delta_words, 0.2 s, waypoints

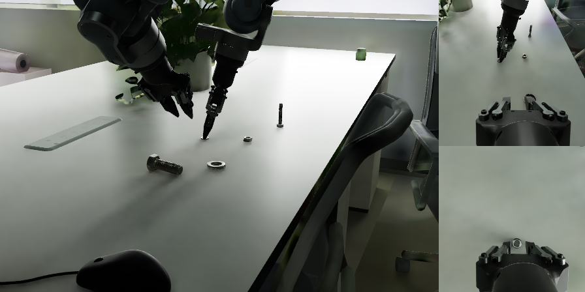R -31 341 1165, -29 96 0, 5 1 100, 28. L -66 235 930, 28 71 65, 92 0 -39, 27. Camera 355, 0 31 95, 100 0 0

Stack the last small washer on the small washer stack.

R down 4 tipaway 0 close 1 L right 0 close 1
